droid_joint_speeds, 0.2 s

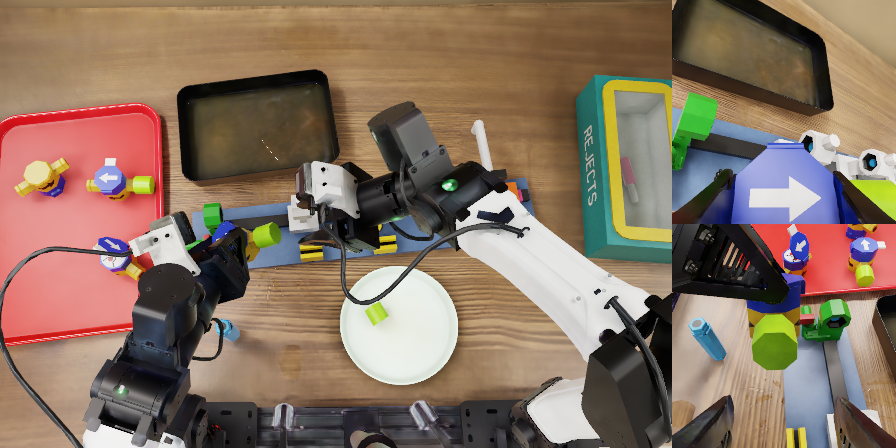R joints 33 93 66 -27 -46 -41, 259 72 196, -6 83 -55, 100 5 -4, 49. L joints -17 29 21 -22 -3 -39, 242 183 175, 84 -20 -50, 13 -82 55, 45. Camera 24 35 906, 31 0 -95, -1 -100 0

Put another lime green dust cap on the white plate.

[0.00, 0.04, 0.05, -0.02, -0.03, -0.05, 0.47, 0.00, 0.00, 0.00, 0.00, 0.00, 0.00, 0.65]
